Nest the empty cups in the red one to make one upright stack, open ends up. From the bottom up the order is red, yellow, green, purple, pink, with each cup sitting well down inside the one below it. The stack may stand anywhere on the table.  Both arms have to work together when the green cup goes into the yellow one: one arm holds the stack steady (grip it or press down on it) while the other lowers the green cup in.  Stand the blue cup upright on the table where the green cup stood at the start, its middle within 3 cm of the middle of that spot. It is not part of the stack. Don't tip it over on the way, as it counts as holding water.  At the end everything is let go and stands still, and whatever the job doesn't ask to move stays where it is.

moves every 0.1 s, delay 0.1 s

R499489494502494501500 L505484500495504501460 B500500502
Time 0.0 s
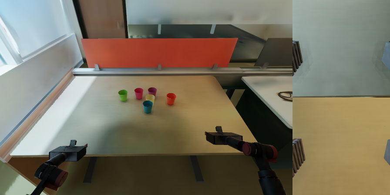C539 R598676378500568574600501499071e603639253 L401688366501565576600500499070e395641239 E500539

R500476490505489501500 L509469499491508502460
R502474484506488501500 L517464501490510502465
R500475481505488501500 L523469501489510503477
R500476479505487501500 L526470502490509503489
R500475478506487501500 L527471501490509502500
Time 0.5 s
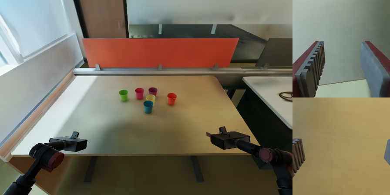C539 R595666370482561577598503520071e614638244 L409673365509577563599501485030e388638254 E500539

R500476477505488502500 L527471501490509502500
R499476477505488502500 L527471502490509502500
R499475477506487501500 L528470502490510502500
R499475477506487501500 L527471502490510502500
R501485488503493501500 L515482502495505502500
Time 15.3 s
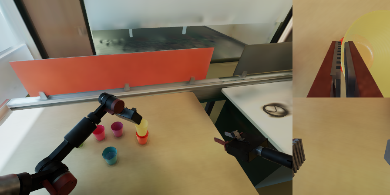C539 R592645355458551575588502548071e629626231 L484650384537586535584485448003e426604297 E500539

hold
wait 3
L501511501e502502497
L501535502500499500498e505507492
L500554499e506511488
L500546497e505509490
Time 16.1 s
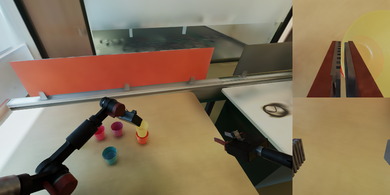C539 R592645355458551575588502548071e629626231 L484659385538585536584485448003e426605296 E500539

L500521497e503504496
L500504499
hold
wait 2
L500500500500500500524
L500500500500500500524
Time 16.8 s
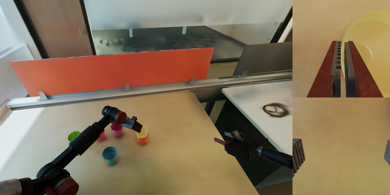C539 R592645355458551575588502548071e629626231 L484668385538585536584484448006e427607293 E500539

L498481500499498500517
L495462500499495501505
L481461500498489501500
L467470498497484501500
L463473497496482502500
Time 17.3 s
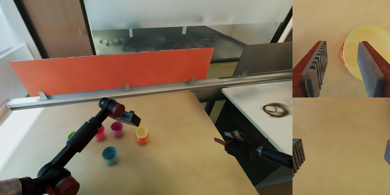C539 R592645355458551575588502548071e629626231 L479655384533587537590484459026e428607294 E500539

L462475496496483502500
L478485498498491501500
L494496500
hold
hold
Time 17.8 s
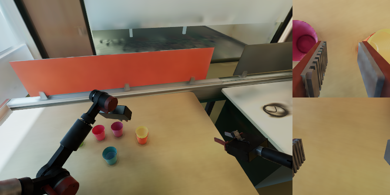C539 R592645355458551575588502548071e628626232 L467646383523589540596485477026e427607293 E500539

R496505503500501501500e496502502
R484519512499503503500e486508507
R465536522498504506500e472514514
R442548528498504507500e459517520
R418555527499502506500e449517525
R397552522500500504500e442514527
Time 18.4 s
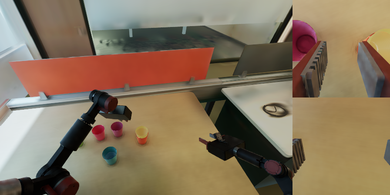C539 R574662364459550576590510542071e616631238 L467646383523589540596485477026e427607293 E500539

R382543515502497501500e439509529
R375529506505493499500e440503528
R380514498507491497500e444498525
R396502493509491496500e452495520
R419495491509492497500e464494514
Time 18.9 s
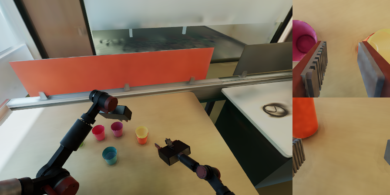C539 R515679368452545575586506551070e587634251 L467646383523589540596485477026e427607293 E500539

R452496493505495498500e478495508
R482497498e492498503
R497499500
hold
hold
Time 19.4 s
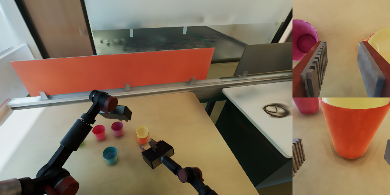C539 R497678366449542575583501556070e579632255 L467646383523589540596485477026e427607293 E500539

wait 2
R498503505502500502500
R497507509504500503500
R498507512505500503500
R498505511505500503500
R498505510505500502500
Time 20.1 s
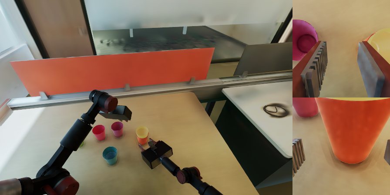C539 R496680369447535577583502556071e583630264 L467646383523589540596485477026e427607293 E500539

R497505509504500502500
R497504508503500502500
R497503507503499501500
R498503506503499501500
R498502505503500501500
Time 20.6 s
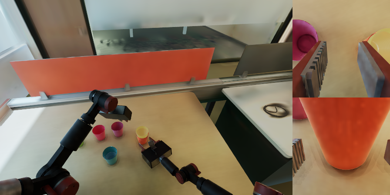C539 R495684373446529579583502556071e581626273 L467646383523589540596485477026e427607293 E500539

R498502503e488498499
R497501503
R497500504
R497500504
R497500503
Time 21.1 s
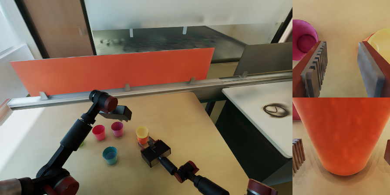C539 R494685376446527580583501556071e577625274 L467646383523589540596485477026e427607293 E500539

R497501503
R497501503e488497499
R496500504e487497499
R497500503
R497500503
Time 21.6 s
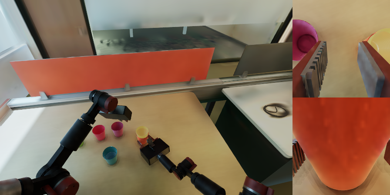C539 R493684378446527580583501556071e573623276 L467646383523589540596485477026e427607293 E500539

R497501503
R497500504
R497500504
R498500502
hold
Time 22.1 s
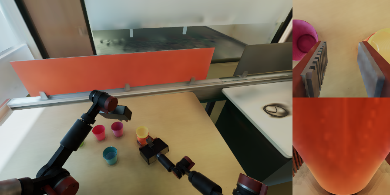C539 R492685379446527580583501556071e568621277 L467646383523589540596485477026e427607293 E500539

Re495499498
Re495499498
hold
hold
hold
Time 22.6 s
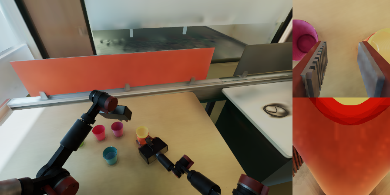C539 R491684380445526579582500557071e567620277 L467646383523589540596485477026e427607293 E500539

R500499501500500501485
R500499501500500501485
R500500500500500500492
R500501500500500500492
R500500500500500500492
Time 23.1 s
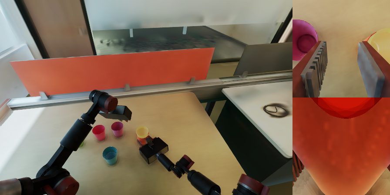C539 R492685380446526580583500556063e567620277 L467646383523589540596485477026e427607293 E500539

hold
hold
hold
hold
L477508500499493499500e491507496
L417526499496478498500e469523487
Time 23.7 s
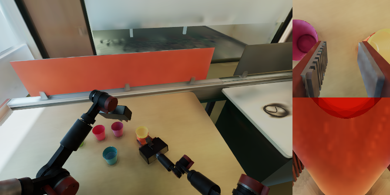C539 R491685380446526580583500556063e567620277 L465647383523589539596484478026e425608292 E500539

L350540490495462498500e446535474
L396527490497474500500e462523481
L387519478498473502500e460520477
L357512466500465503500e449522468
L378505467501471505500e457516472
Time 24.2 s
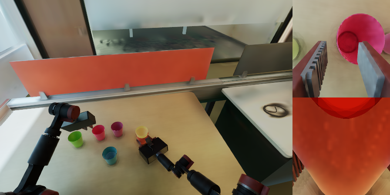C539 R491684380446526580583500556063e567620277 L404659377502590543593483533026e407620283 E500539

L452500484501489502500e482506487
L492500497
hold
hold
hold
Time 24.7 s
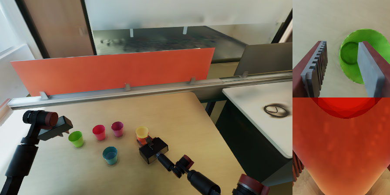C539 R491685380446526580583500556063e567620277 L382660370492590542586485549026e397624276 E500539

L501513500e502503496
L503537500e505508487
L504543498e505508485
L502522497e502504492
L500505499
hold
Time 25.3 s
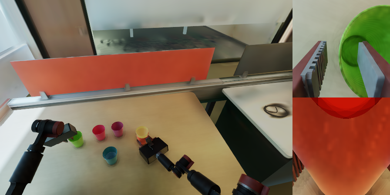C539 R491685380446526580583500556063e567620277 L384673370493590542586485548026e398626272 E500539

hold
hold
L500499500500500500474
L500500500500500500474
L500500500500500500483
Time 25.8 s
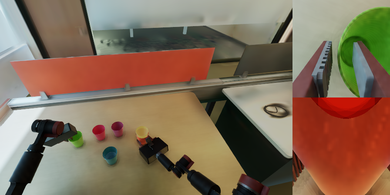C539 R491685380446526580583500556063e567620277 L385673370493590542586485548011e398626272 E500539

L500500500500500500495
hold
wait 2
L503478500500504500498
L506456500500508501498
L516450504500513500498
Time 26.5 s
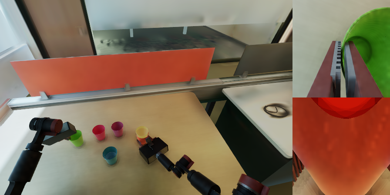C539 R491685380446526580583500556063e567620277 L385667370493590542588485545003e398625274 E500539

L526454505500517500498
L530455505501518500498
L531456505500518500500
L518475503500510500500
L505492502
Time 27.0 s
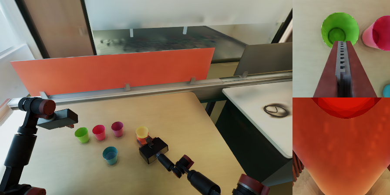C539 R491685380446526580583500556063e567620277 L398644372506590543597485518000e396619284 E500539

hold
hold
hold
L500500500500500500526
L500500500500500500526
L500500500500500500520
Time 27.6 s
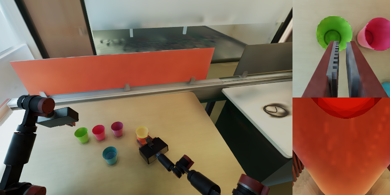C539 R491685380446526580583500556063e567620277 L399643372507590543597485516012e396618285 E500539

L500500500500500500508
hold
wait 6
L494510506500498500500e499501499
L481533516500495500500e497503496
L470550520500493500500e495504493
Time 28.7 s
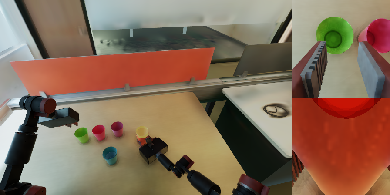C539 R491685380446526580583500556063e567620277 L397647374506590543597485518027e396618285 E500539

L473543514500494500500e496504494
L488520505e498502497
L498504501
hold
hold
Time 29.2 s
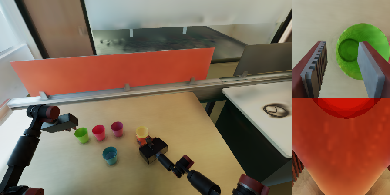C539 R491685380446526580583500556063e567620277 L389661379503590543596485525027e395620282 E500539

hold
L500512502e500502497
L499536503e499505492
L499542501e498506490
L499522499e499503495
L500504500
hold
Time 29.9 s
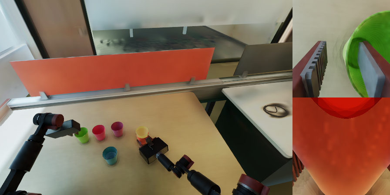C539 R491685380446526580583500556063e567620277 L388673379503590543596485525027e394621280 E500539

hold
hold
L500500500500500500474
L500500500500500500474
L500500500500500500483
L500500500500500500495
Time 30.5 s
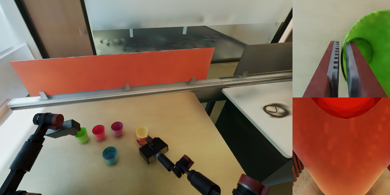C539 R491685380446526580583500556063e567620277 L388673379503590543596485525004e394621280 E500539

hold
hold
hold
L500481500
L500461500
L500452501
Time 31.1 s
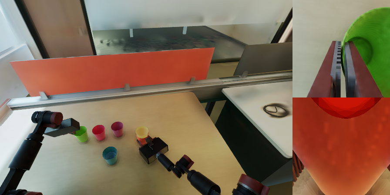C539 R491685380446526580583500556063e567620277 L388668379503590543596485525003e394620281 E500539

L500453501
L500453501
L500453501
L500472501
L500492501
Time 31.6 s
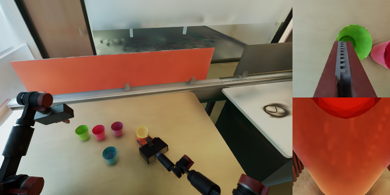C539 R491685380446526580583500556063e567620277 L388644380503590543596485525000e393614289 E500539

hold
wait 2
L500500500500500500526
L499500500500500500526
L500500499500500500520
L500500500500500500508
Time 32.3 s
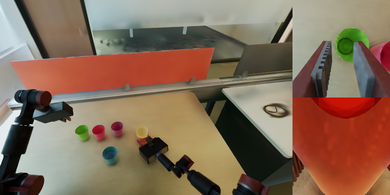C539 R491685380446526580583500556063e567620277 L388643380503590544596485525022e393613290 E500539

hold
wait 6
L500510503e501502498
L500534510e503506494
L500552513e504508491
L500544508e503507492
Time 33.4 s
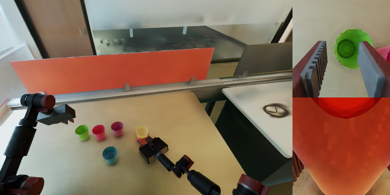C539 R491685380446526580583500556063e567620277 L388652383503590544596485525027e393615288 E500539

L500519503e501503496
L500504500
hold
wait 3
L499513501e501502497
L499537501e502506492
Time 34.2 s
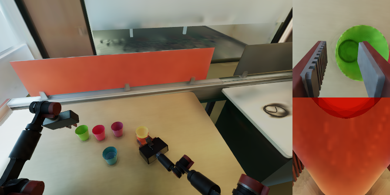C539 R491685380446526580583500556063e567620277 L388661384503590543596485525027e394616286 E500539

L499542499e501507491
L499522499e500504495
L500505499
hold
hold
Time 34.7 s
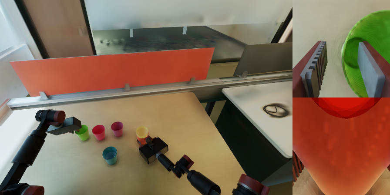C539 R491685380446526580583500556063e567620277 L388673384503590543596485525027e394618284 E500539

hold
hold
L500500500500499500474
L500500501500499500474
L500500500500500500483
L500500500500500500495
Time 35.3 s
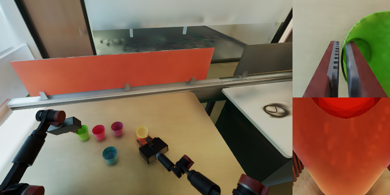C539 R491685380446526580583500556063e567620277 L388673384503590543596485525004e395618284 E500539

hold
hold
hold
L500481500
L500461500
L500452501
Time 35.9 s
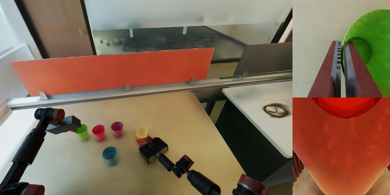C539 R491685380446526580583500556063e567620277 L388668384503591542596486525003e395617285 E500539

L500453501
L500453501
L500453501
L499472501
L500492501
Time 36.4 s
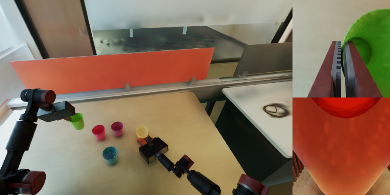C539 R491685380446526580583500556063e567620277 L388644384502590543596486525003e395611292 E500539

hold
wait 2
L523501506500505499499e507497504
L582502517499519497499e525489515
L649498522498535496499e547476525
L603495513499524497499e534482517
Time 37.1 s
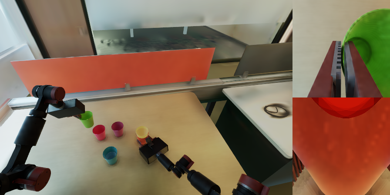C539 R491685380446526580583500556063e567620277 L411644389513591540598483507003e401608296 E500539

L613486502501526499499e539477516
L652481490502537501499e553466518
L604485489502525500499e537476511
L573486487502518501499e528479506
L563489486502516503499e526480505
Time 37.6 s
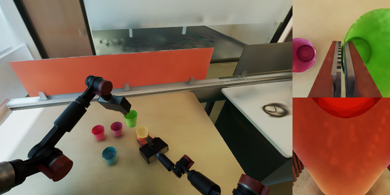C539 R492684380446526580583500556063e567620277 L470638387531590530590483459003e421595304 E500539

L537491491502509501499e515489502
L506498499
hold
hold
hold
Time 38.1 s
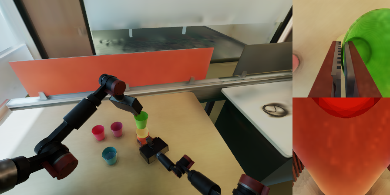C539 R492685380446526580583500556063e567620277 L484635384533590528584485449003e427591305 E500539

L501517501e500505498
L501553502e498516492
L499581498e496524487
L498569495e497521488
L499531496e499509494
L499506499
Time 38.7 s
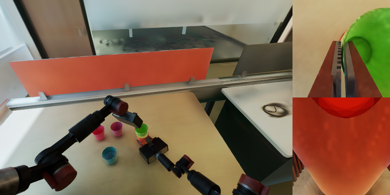C539 R491684380445526580582500557063e567620277 L483662384533590528585484449003e426598301 E500539

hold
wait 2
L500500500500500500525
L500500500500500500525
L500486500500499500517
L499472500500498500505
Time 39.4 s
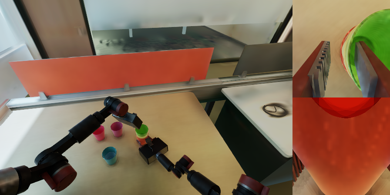C539 R491685379445526579582500557063e567620277 L483662384533590528585485449024e426599301 E500539

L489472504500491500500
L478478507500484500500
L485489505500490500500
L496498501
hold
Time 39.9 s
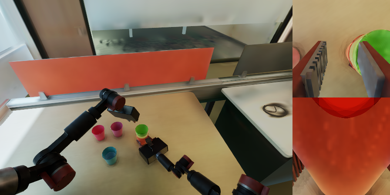C539 R491685379445526579582500557063e567620277 L478651386528590533591485462026e423599301 E500539

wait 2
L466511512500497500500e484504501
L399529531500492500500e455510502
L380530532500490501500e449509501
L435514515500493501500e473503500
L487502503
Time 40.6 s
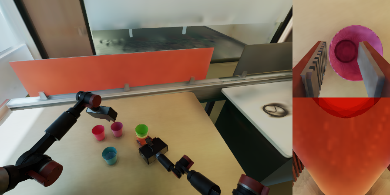C539 R491685379445526579582500557063e567620277 L442661395524591535595486472026e410602301 E500539

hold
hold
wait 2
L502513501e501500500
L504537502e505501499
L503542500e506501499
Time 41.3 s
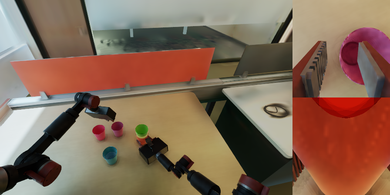C539 R491685379445526579582500557063e567620277 L443664397524590537595486472026e409602301 E500539

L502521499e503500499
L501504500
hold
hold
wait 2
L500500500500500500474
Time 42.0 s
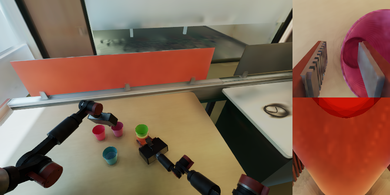C539 R491685379445526579582500557063e567620277 L443673396524590535595485473026e410603301 E500539

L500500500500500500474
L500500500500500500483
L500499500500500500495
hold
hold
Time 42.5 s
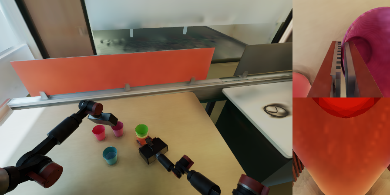C539 R491685379445526579582500557063e567620277 L443673396524590535595485473003e410603301 E500539

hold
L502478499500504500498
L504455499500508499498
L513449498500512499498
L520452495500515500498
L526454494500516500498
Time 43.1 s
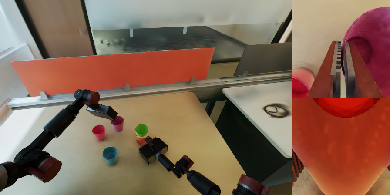C539 R491685379445526579582500557063e567620277 L447656395529590532590485459003e410598304 E500539

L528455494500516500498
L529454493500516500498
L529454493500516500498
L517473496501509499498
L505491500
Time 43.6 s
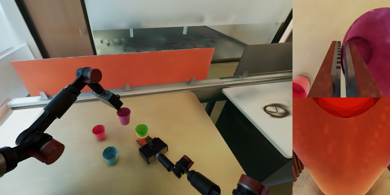C539 R491685379445526579582500557063e567620277 L461633392538590523575485435003e413586310 E500539

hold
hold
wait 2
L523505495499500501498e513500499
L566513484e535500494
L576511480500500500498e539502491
